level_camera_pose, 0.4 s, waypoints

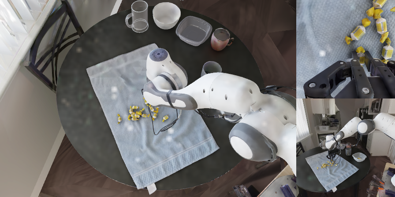R 36 1100 573, 0 100 0, -98 0 -21, 15. Camera 1116, 0 89 46, 100 0 0
R509775393500600500402500479015

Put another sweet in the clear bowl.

R509775394500600500402500479000
